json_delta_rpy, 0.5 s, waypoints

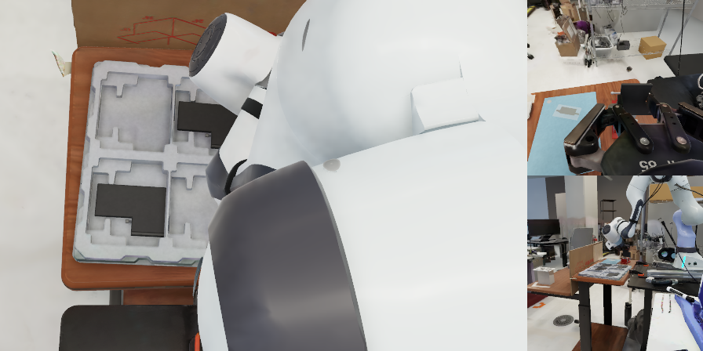R 445 -153 120, -21 -83 -52, -97 23 4, 43. Camera 148 200 851, 38 -19 -91, -9 -98 16

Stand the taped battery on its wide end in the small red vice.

{"arm": {"position": {"x": 11.6, "y": -5.0, "z": -8.0}, "rotation": {"roll": -2.3, "pitch": -1.4, "yaw": 1.0}, "grip": 0.04}}
